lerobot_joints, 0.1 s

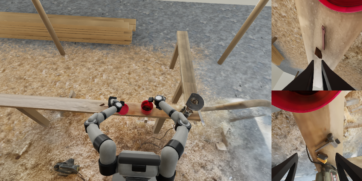R joints -56 25 -65 -70 -18 50 -70, 533 -194 121, 0 -18 -98, 98 -21 4, 63. L joints -49 31 -69 -76 -34 51 -55, 541 276 89, 28 42 -86, -95 -1 -31, 12. Camera -98 23 1357, 53 2 -85, 6 -100 2
{"right_j1.pos": -56.3, "right_j2.pos": 24.8, "right_j3.pos": -64.9, "right_j4.pos": -70.4, "right_j5.pos": -18.3, "right_j6.pos": 49.6, "right_j7.pos": -70.3, "right_grip.pos": 70, "left_j1.pos": -49.2, "left_j2.pos": 31.5, "left_j3.pos": -69.3, "left_j4.pos": -75.7, "left_j5.pos": -33.6, "left_j6.pos": 50.9, "left_j7.pos": -55.1, "left_grip.pos": 14}

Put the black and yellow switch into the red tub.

{"right_j1.pos": -56.4, "right_j2.pos": 26.5, "right_j3.pos": -64.9, "right_j4.pos": -68.4, "right_j5.pos": -18.6, "right_j6.pos": 51.4, "right_j7.pos": -69.8, "right_grip.pos": 71, "left_j1.pos": -49.2, "left_j2.pos": 31.5, "left_j3.pos": -69.3, "left_j4.pos": -75.7, "left_j5.pos": -33.6, "left_j6.pos": 50.9, "left_j7.pos": -55.1, "left_grip.pos": 14}
